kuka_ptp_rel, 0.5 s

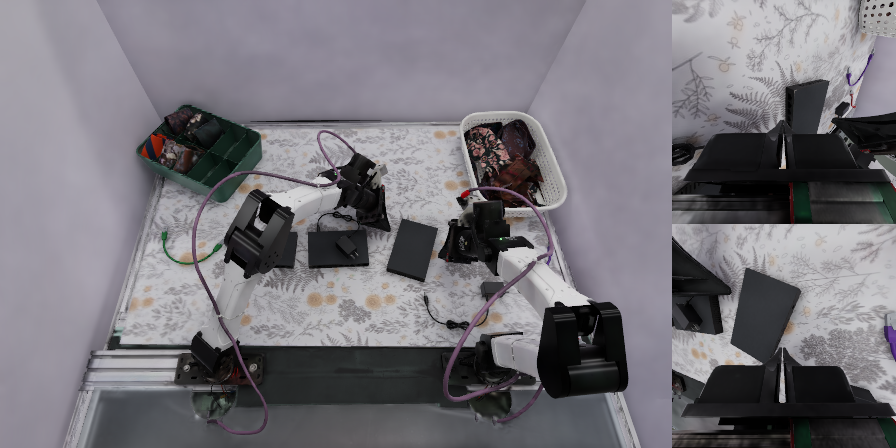R joints 5 69 34 -18 -15 12, 268 -229 59, 55 31 -78, 7 -94 -32, 0. L joints -38 132 100 -24 27 -34, 362 -98 36, 11 -66 -74, -25 -74 62, 0. Camera -188 19 950, 52 2 -85, 0 -100 -2

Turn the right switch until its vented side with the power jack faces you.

R: PTP_REL {A1 -0.05, A2 2.17, A3 -2.66, A4 4.85, A5 -0.46, A6 -0.40}
L: PTP_REL {A1 -0.01, A2 0.22, A3 0.28, A4 -0.41, A5 -0.17, A6 0.01}
